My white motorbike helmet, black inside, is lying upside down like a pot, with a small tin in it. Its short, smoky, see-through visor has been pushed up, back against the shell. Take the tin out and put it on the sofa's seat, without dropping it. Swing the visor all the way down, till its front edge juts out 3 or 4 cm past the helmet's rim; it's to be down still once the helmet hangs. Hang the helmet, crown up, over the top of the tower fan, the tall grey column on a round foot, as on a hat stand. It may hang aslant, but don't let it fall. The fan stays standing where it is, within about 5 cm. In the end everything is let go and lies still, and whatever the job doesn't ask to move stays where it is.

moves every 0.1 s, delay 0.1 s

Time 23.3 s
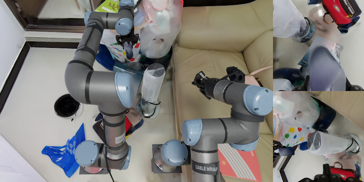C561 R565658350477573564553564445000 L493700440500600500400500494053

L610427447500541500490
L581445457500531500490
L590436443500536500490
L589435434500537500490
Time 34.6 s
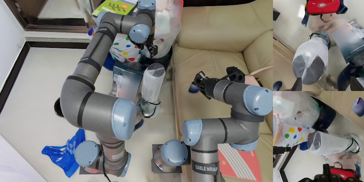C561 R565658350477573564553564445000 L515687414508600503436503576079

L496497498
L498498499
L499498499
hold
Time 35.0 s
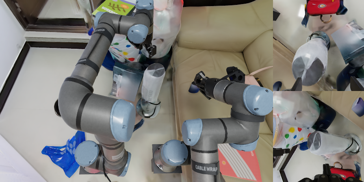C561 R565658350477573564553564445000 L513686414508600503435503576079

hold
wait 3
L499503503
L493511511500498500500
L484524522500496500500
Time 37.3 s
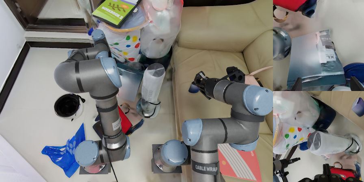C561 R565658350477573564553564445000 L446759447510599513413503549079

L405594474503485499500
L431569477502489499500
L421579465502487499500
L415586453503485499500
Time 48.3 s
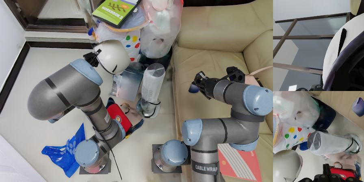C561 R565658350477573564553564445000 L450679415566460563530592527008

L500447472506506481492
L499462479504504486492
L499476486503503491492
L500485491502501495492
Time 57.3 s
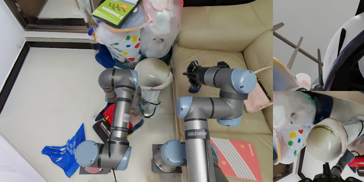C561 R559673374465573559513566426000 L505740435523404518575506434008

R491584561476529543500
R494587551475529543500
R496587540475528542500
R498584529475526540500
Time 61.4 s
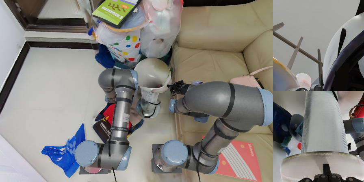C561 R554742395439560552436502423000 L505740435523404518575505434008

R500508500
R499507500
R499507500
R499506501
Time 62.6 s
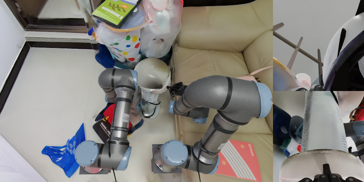C561 R554746395439560552436502423000 L505740435523404518575506434008

R499503501
R499503501
R499504501
R499503501
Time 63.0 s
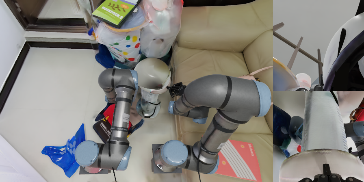C561 R554747395439560552436502423000 L505740435523404518575506434008

R499504501
R498504501
R498504501
R498503500
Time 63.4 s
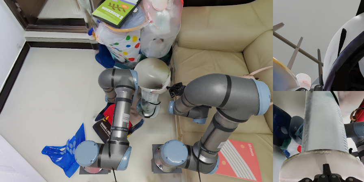C561 R554748395439560552436502423000 L505740435523404518575506435008

R498503500
R498502500
R498502500
R498502500
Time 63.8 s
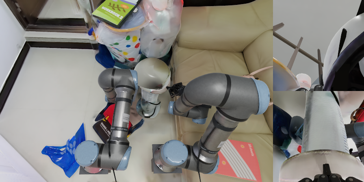C561 R554748395439560552436502423000 L505740436523404518575506435008

R499502500
R499502500
R499502500
R499501500
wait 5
R502497497
R506493494
R510490491
R513487489
R513486489
R513486489
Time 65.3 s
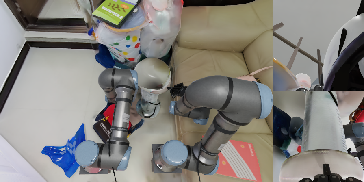C561 R557746393439560552436502423000 L505740435523404518575506434008

R513486489
R513487490
R512487490
R511488491
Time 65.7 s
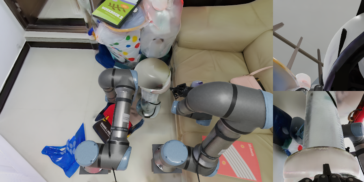C561 R559744391439560552436502423000 L505740435523404518575506434008

R510489491
R509491493
R508492494 L500500500500500499538
R507492494 L500500500500500499538
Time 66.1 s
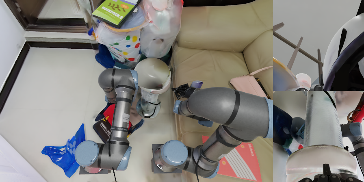C561 R562741388439560552436502423000 L505740435523404518575505434008

R507492495 L500500500500500499538
R506493495 L500499501500500500538
R506493496 L501499501500500500525
R506494497 L501499500500500500511
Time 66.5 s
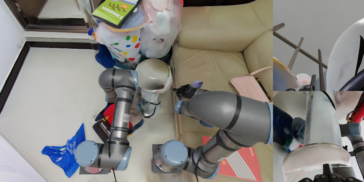C561 R563740387439560552436501423000 L505741435522404518575505434040

R505494497
R505494498
R504495498
R504495498
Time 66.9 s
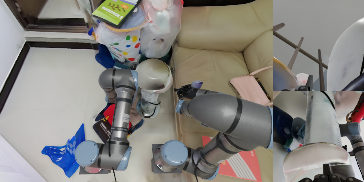C561 R565739386439560552436501423000 L505741435522404518575505434046

R503496498
R503496498
R503496499
R503496499
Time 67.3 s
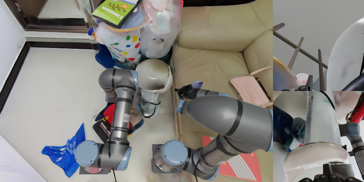C561 R565738385439560552436501423000 L505740435522404518575505434046

R503496499
R503496499
R503496499
R503496499
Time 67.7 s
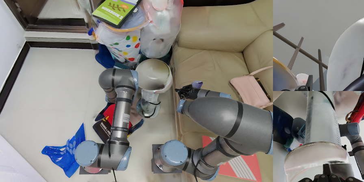C561 R566737385439560552436501423000 L505740435522404518575505434046

R503496499
R503496499
R502497499
R501497500
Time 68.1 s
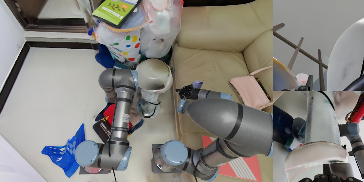C561 R567737384439560552436501423000 L505740435522404518575505434046

R501498500
hold
hold
hold
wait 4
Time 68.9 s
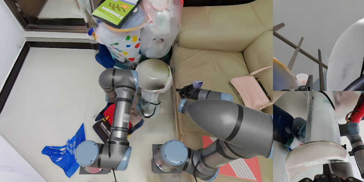C561 R567736384439560552436502423000 L505740435522404518575505434046

hold
L500502501501500502500
L501505502502499507500
L503511504504498514500
L505520507505496522500
L505531510506494529500
L504543515506492535500
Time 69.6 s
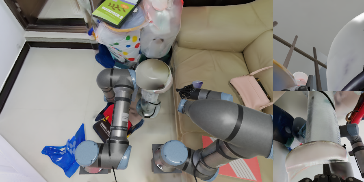C561 R567736384439560552436502423000 L506743436534407515575517436046

L501554519506491540500
L496564523505490542500
L491571525503489542500
L486572525502489539500
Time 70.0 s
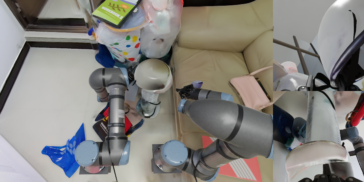C561 R567736384439560552436502423000 L506753440558420514571541443046

L484566523500490534500
L485553518500492526500
L489536512500495517500
L493522507500497510500
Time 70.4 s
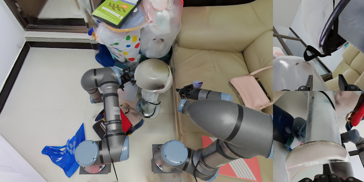C561 R567736384439560552436502423000 L503770446578441519559562449046

L496512503500499505500
L498507501
L499504500
L500503500
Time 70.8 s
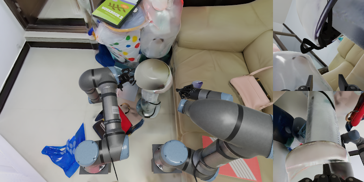C561 R567736384439560552436502423000 L502772447581444520557565450046

hold
hold
hold
hold
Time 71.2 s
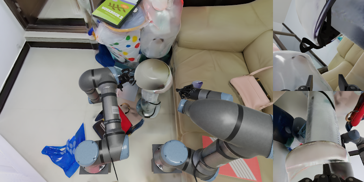C561 R567736384439560552436502423000 L502773447581445520557565450046

hold
hold
hold
hold
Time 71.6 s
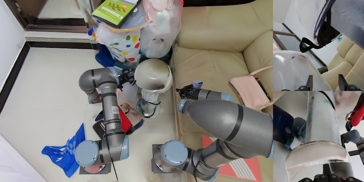C561 R567736384439560552436502423000 L502773447581445520557565450046

hold
hold
hold
hold
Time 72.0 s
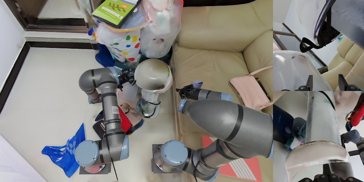C561 R567736384439560552436502423000 L502773447581444520557565450046

hold
hold
hold
hold
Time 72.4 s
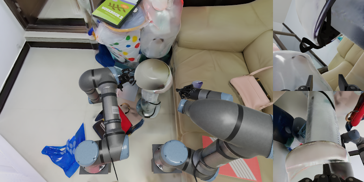C561 R567736384439560552436502423000 L502773447581444520557565450046

done
